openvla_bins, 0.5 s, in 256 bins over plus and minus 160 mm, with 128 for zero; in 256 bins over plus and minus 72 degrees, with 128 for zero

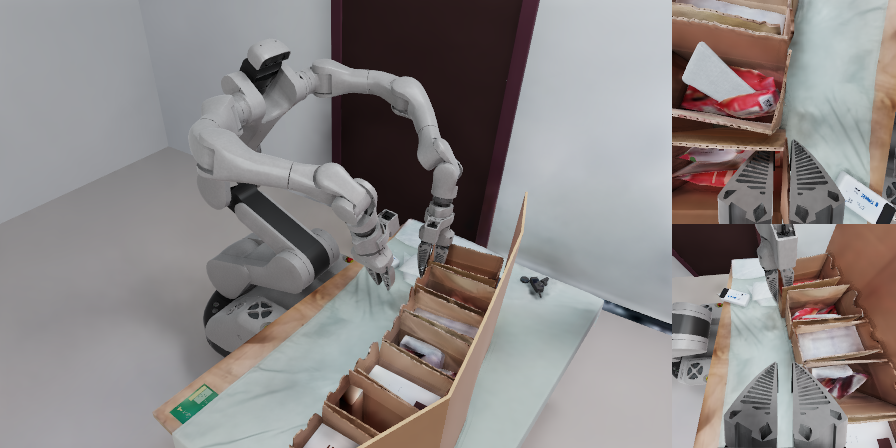R 127 155 1324, 25 61 75, 75 36 -55, 25. L 289 159 1570, -9 91 40, -90 -25 35, 29. Base. Camera 1144, 0 -82 -57

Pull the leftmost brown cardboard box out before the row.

127 129 130 128 128 128 56 128 130 128 128 128 128 63 128 128 128
